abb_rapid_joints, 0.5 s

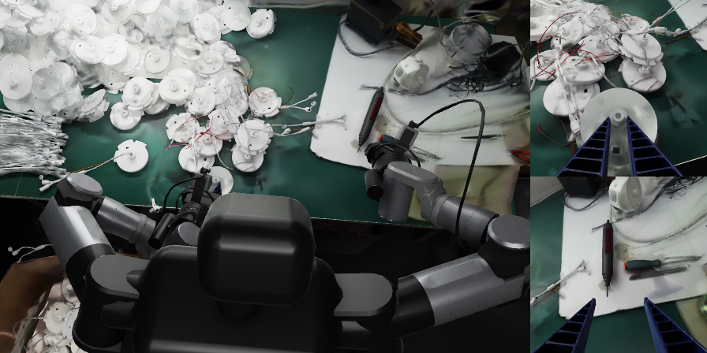R joints -61 -85 81 -118 -22 48 20, 467 -348 173, 71 -12 -69, -33 -93 -17, 60. L joints -57 51 -107 -121 156 -77 153, 362 123 80, 81 -18 -55, -21 -98 1, 21. Camera -39 -38 1320, 33 1 -94, 7 -100 1
T_ROB_R: MoveAbsJ [-61.2,-85.2,80.7,-117.7,-21.8,48.3,20.0], vmax, fine, tool0;
T_ROB_R: g_MoveTo 59.5;
T_ROB_L: MoveAbsJ [-56.6,50.7,-107.1,-120.7,155.8,-77.0,152.9], vmax, fine, tool0;
T_ROB_L: g_MoveTo 21.0;

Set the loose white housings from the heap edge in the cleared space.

T_ROB_R: g_MoveTo 59.7;
T_ROB_L: MoveAbsJ [-52.5,44.1,-108.2,-108.5,152.8,-74.2,149.2], vmax, fine, tool0;
T_ROB_L: g_MoveTo 0.0;
